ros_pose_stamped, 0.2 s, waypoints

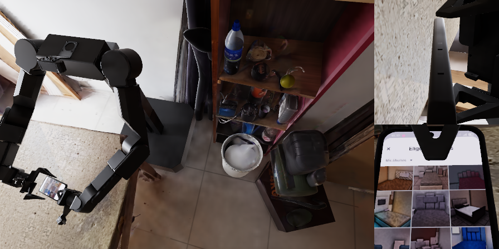R 511 -139 135, 8 90 -43, 100 -10 -2, 99. L 518 -58 145, -10 -96 -26, -2 -26 96, 11. Camera 431 639 1068, -35 -20 -91, -24 96 -12
right_pose: {position: {x: 0.5107, y: -0.1394, z: 0.1345}, orientation: {x: -0.629, y: -0.564, z: -0.392, w: 0.365}}
right_gripper: {position: 0.0995}
left_pose: {position: {x: 0.5177, y: -0.0584, z: 0.1452}, orientation: {x: 0.794, y: -0.037, z: -0.034, w: 0.606}}
left_gripper: {position: 0.0110}

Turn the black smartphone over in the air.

right_pose: {position: {x: 0.5094, y: -0.1474, z: 0.1514}, orientation: {x: -0.634, y: -0.573, z: -0.383, w: 0.351}}
right_gripper: {position: 0.1000}
left_pose: {position: {x: 0.5189, y: -0.0562, z: 0.1443}, orientation: {x: 0.796, y: -0.039, z: -0.032, w: 0.603}}
left_gripper: {position: 0.0000}
